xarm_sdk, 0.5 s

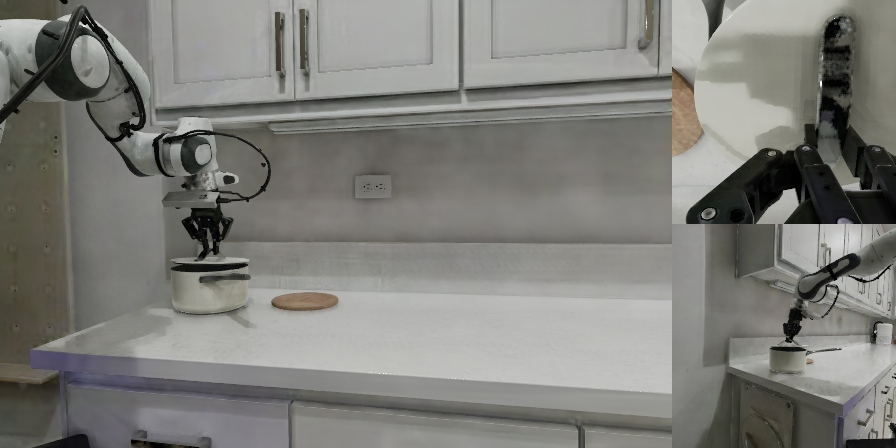R 523 454 157, 17 19 -97, -69 72 2, 22. Camera 108 -673 276, 59 80 -5, 80 -59 -1
arm.set_servo_cartesian([523.3, 454.4, 156.8, 178.7, 14.9, -136.7])
arm.set_gripper_position(210)

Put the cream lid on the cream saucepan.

arm.set_servo_cartesian([522.1, 456.2, 155.3, 179.9, 14.2, -137.4])
arm.set_gripper_position(1)
